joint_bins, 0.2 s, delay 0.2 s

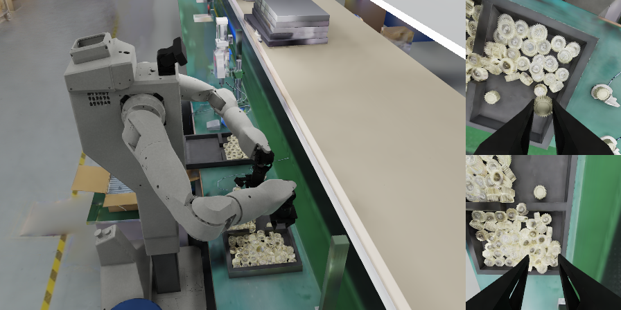R joints -66 -69 91 106 -11 -33 59, 490 -302 130, 0 17 -99, 100 -1 0, 46. L joints 59 27 -89 -97 -15 -2 81, 420 -58 85, -25 -8 -97, -30 95 0, 29. Camera 130 -1469 1299, 12 82 -56, 99 -14 0

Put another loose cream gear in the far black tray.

139 139 117 128 132 117 127 134 123 151 130 111 128 137 121 61
